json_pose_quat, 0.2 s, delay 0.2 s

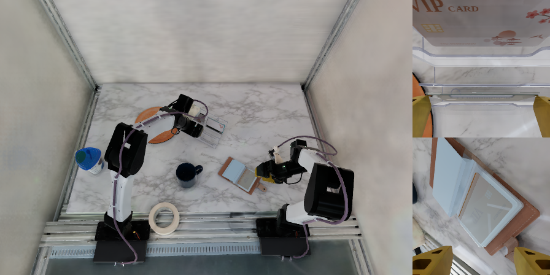R 198 -239 55, 6 65 -75, -7 -75 -66, 49. L 446 58 55, 39 -25 -89, -53 -85 1, 85. Camera -160 16 970, 51 -3 -86, -2 -100 2
{"right": {"position": [0.198, -0.239, 0.055], "rotation": [0.351, -0.935, 0.045, -0.017], "gripper": 0.049}, "left": {"position": [0.446, 0.058, 0.055], "rotation": [0.070, 0.933, -0.268, 0.228], "gripper": 0.085}}

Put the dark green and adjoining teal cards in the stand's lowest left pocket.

{"right": {"position": [0.197, -0.239, 0.055], "rotation": [0.351, -0.935, 0.046, -0.017], "gripper": 0.050}, "left": {"position": [0.448, 0.057, 0.048], "rotation": [0.070, 0.933, -0.269, 0.230], "gripper": 0.082}}
